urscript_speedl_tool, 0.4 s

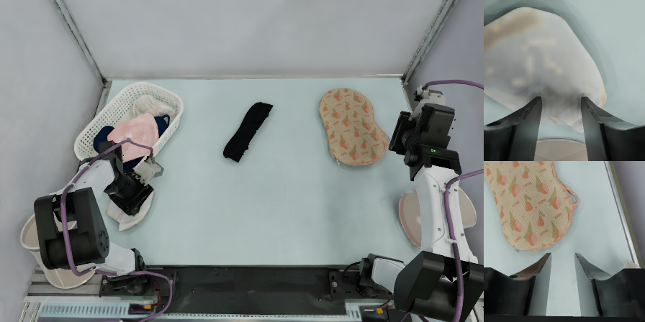R 401 746 498, 21 60 77, 97 0 -26, 28. L -354 932 395, 11 99 13, 74 0 -67, 43. Camera 963, -2 86 51, 100 2 0

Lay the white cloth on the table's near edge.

speedl(in_tool([0.000, 0.000, 0.000, 0.00, 0.00, 0.00]), a=5) # right
rq_move(174) # right
speedl(in_tool([0.000, 0.000, 0.001, 0.00, 0.00, 0.00]), a=5) # left
rq_move(128) # left
